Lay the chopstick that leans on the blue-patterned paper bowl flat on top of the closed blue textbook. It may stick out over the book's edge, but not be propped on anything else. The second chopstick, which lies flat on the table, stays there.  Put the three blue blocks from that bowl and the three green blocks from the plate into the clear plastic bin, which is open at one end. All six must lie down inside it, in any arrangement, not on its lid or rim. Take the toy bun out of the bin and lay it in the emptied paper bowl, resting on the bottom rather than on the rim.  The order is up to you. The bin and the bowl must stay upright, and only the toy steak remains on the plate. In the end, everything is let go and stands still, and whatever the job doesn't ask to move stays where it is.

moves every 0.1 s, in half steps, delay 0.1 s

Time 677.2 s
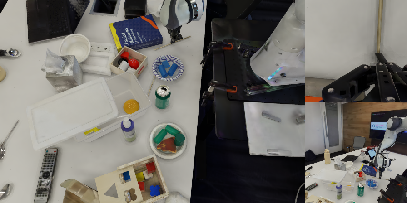C563 R526722447500600500544500410000e554555419

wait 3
R501490498
R501478498
R501450498
R501422498
R496376499
R493338500
R459336504
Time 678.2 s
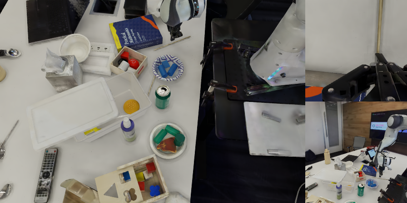C563 R525715448500600501545501411000e555550416

R428346508
R413384509498506499500
R409420511500510497500
R411450517498512496500
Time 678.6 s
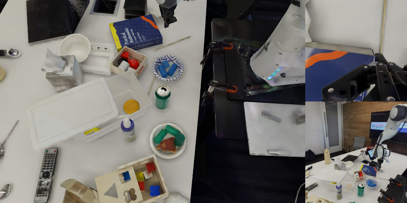C563 R515696450499600501545501411000e559537406

R412476523498512496500
R407492529498514496500
R404504533498514496500
R404520533499514494500
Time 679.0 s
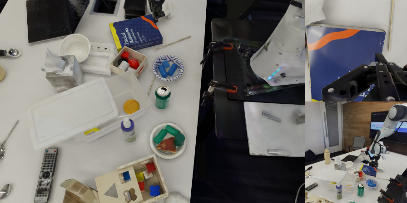C563 R502691451499600500542501409000e557538403

R402532533501514496500
R403540531501512496500
R408552531501510496500
R418556528501510496500
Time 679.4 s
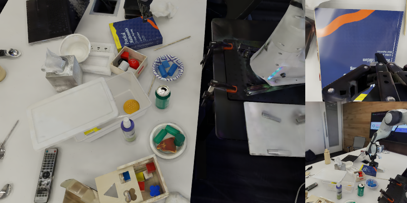C563 R489695454499600500537501407000e551546404

R428554525501508496500
R439546521500508497500
R455530516500506497500
R466524512500506497500
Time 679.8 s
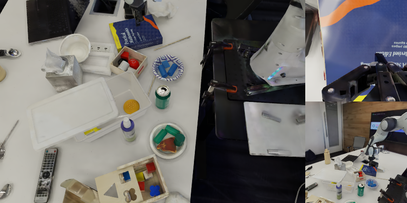C563 R481703457499600501535501406000e545556405

R477520507
R481518505
R485516503
R485510503
